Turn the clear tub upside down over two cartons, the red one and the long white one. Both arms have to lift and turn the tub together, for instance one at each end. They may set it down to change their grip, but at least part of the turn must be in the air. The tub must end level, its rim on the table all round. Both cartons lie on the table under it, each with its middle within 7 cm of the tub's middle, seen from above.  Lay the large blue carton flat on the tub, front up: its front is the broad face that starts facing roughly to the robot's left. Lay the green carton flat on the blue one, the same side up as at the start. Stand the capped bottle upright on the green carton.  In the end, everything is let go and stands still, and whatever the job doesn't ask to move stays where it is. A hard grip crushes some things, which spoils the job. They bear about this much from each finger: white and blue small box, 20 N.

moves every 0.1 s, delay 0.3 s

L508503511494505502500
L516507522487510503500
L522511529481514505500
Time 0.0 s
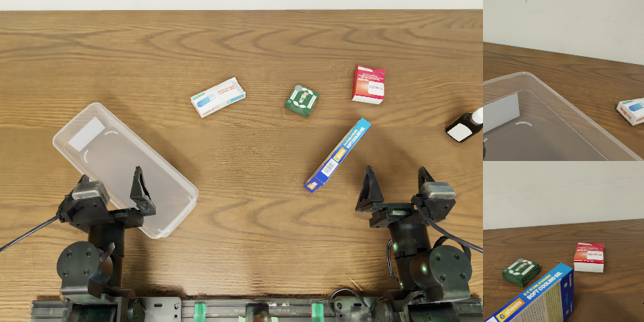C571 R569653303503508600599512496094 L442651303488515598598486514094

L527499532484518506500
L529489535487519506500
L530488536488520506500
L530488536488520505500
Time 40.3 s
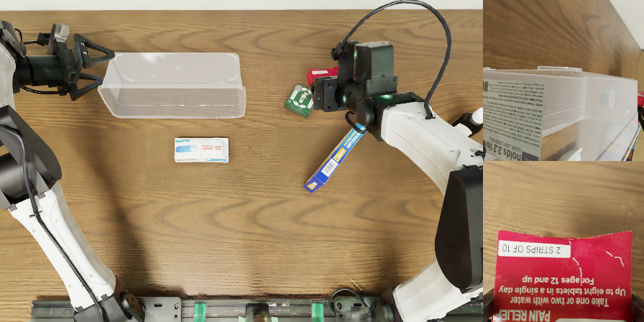C571 R545676355481574564598509518067 L427667368575554538553416515094

R457461490511484506500
R452460487511482506500
R459461490511484506500
R459461490512484506500
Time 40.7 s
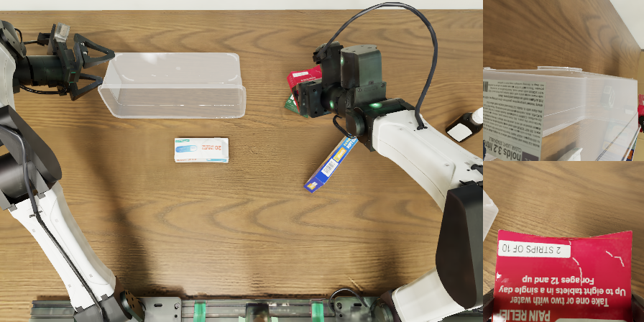C571 R534672352470570565594512531067 L427667368575554538553416515094

R457462488512483506500
R451461485512481507500
R459463487511484506500
R459464487510484506500
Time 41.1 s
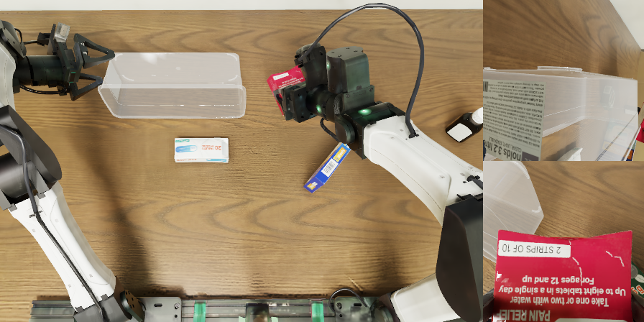C571 R522667349459565564589513544067 L427667368575554538553416515094

R456465486510483505500
R450463485511481505500
R457463490511484505500
R456462493510484503500
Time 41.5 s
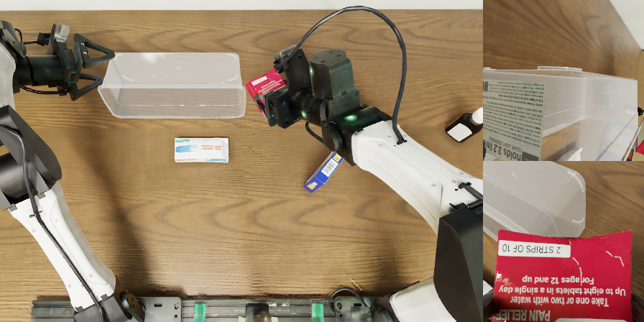C571 R511664345448561560582515555067 L427667368575554538553416515094

R452463494509484500500
R446467492508482498500
R455475494507485499500
R457481495507485498500
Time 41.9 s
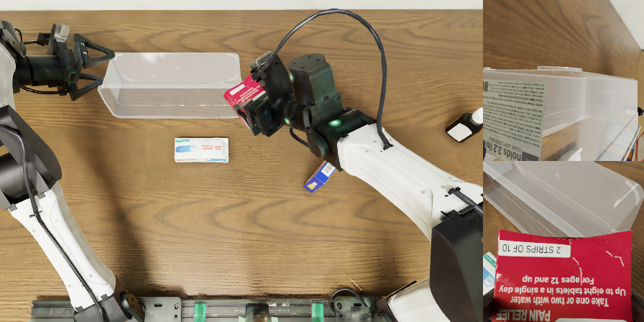C571 R500660340441560554574513566067 L427667368575554538553416515094

R455483495506485497500
R448482493507483496500
R457480495507485498500
R458483496508486498500
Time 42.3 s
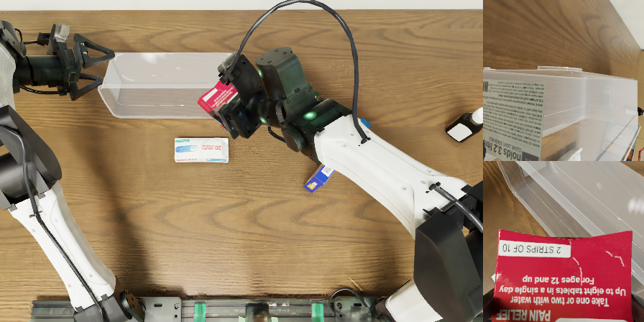C571 R488661337438564545565509576067 L427667368575554538553416515094

R456486497507485498500
R450490495507483497500
R458488495506486498500
R459491495507486499500
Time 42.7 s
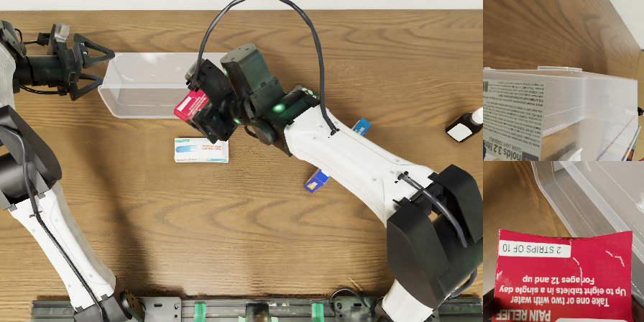C571 R476662334436568537554506584067 L427667368575554538553416515094

R458493496507485499500
R453499495506483497500
R461498494505486498500
R464502495506485499500
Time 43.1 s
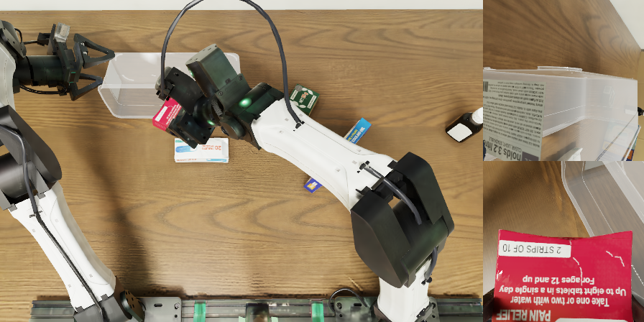C571 R465666332437572529543503590067 L427667368575554538553416515094

R466506496506484499500
R464512497506482498500
R469509495505485499500
R474512494504484500500
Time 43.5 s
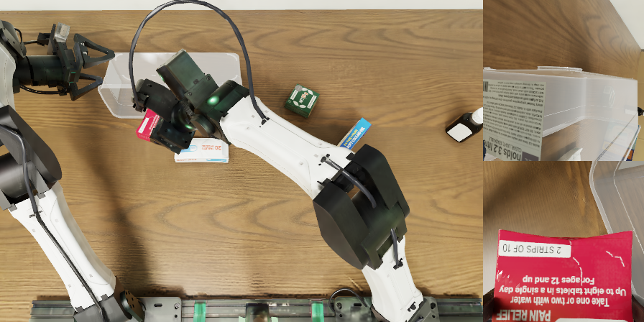C571 R457673330439577521532500595067 L427667368575554538553416515094

R477513496504483500500
R478516498504482500500
R480512496504484501500
R482508495503487503500
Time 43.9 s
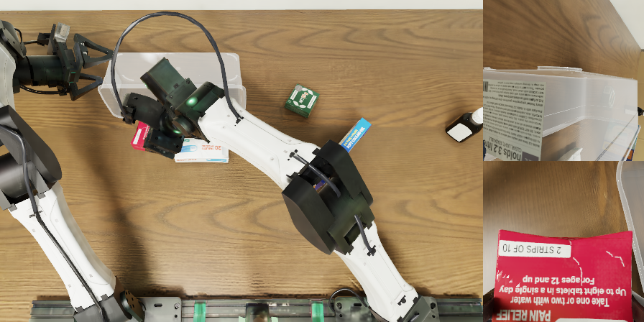C571 R452683329444582513521498598067 L427667368575554538553416515094

R483502495503489504500
R486507495502491504500
R488511495502492503500
R490513495501493502500
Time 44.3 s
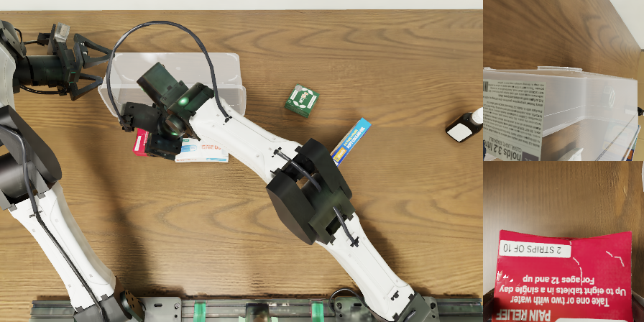C571 R450690329445583509511497599067 L427667368575554538553416515094

R492514495501494501500
R495515496500494500500
R497516496500495500500
R500516496500496500500
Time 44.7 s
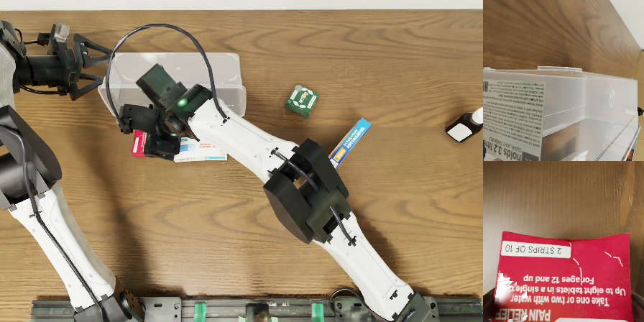C571 R448691329443582508508496600067 L427667368575554538553416515094

R501517496500496500500
R502515495499496500500
R500511494499497500500
R501511494499497499500
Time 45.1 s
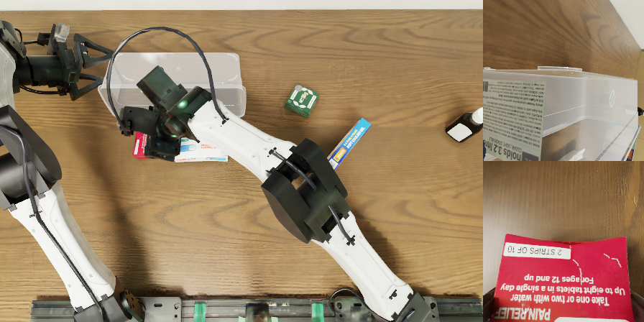C571 R448694329442581508506495600067 L427667368575554538553416515094

R501511494500497498500
R502510495500497498500
R502510496500498498500
R502510496500498498500
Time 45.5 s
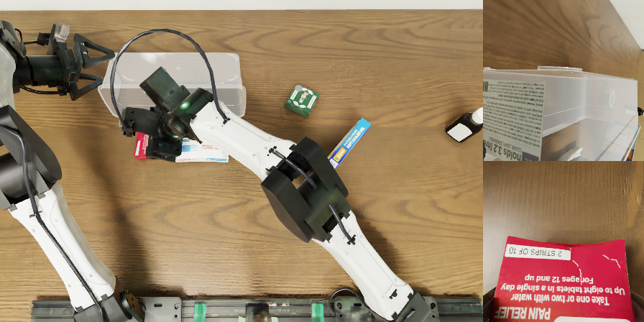C571 R448694329441580507505496600067 L427667368575554538553416515094

R502510496500498498500
R502509496500498498500
R502510496500498498526
R502510495500498498526
R499504497501498499513
R496496499
R495493500
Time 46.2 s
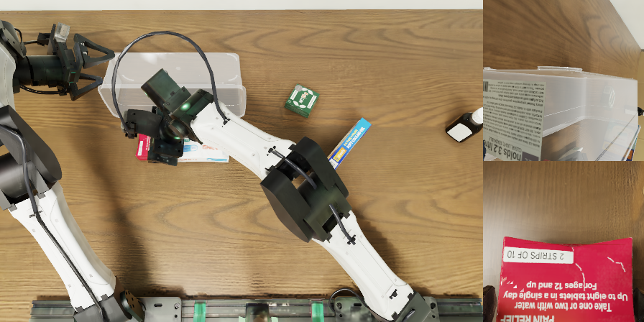C571 R450697328443582506505496600092 L427667368575554538553416515094

R495493500
R496475500
R498457500500500502500
R496440503499508505500
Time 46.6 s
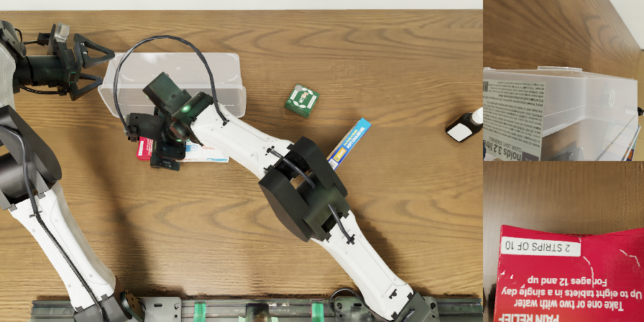C571 R450698328444583506504496600092 L427667368575554538553416515094

R494428506498516509500
R495418506497523510500
R497430505498519509500
R500435502496520507500
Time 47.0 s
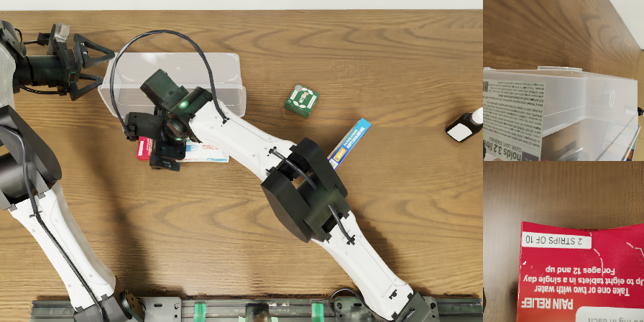C571 R451693327446584504508500600092 L427667368575554538553416515094

R506443502493523506500
R510440503491527506500
R515431509492529508500
R521427512493529509500
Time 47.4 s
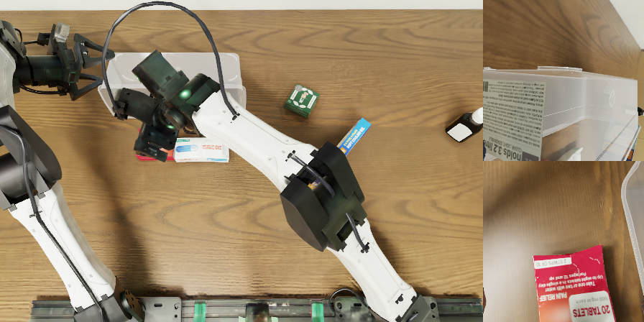C571 R450676328443581512526505596092 L427667368575554538553416515094

R529438519494529509500
R537451524493529508500
R535467524494524506500
R537479526495523506500
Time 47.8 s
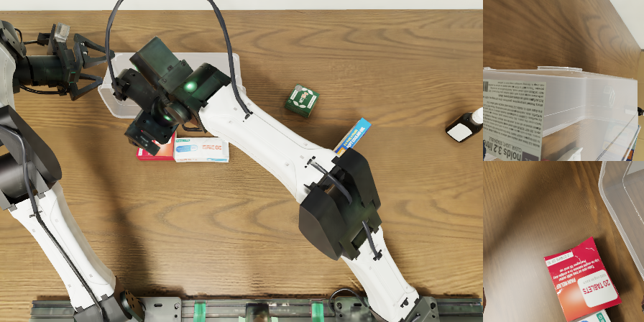C571 R453661327443580519548514587092 L427667368575554538553416515094

R538486525495523506500
R534485520496520505500
R537480523496522506500
R538478525496523507500
